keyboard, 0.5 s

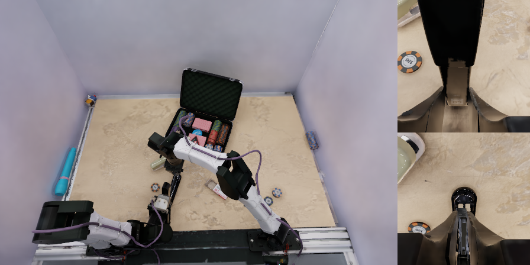R -93 949 423, 6 97 22, 97 0 -25, 11. L -125 963 293, 25 30 92, 96 0 -26, 24. Camera 1000, 0 83 55, 100 -1 0

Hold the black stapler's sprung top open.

R> d5 f1 s6 x7 L> x24
